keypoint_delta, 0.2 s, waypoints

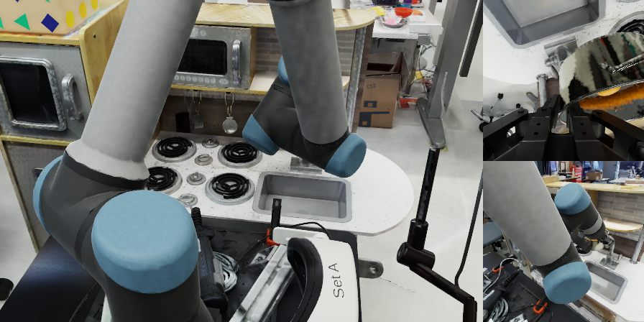R 159 545 979, 19 73 66, -90 -14 42, 9. Camera 786, 0 56 83, 100 0 0

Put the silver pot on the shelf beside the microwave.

R486473497516497494534500492
